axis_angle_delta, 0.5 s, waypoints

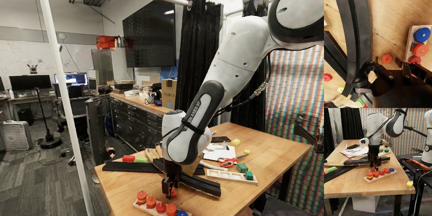R 494 50 13, 0 1 -100, -28 96 1, 59. Camera 134 462 512, 68 -68 -25, -71 -70 -2

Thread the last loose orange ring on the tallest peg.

position: 0.1 0.2 0.0; gripper: 1.5
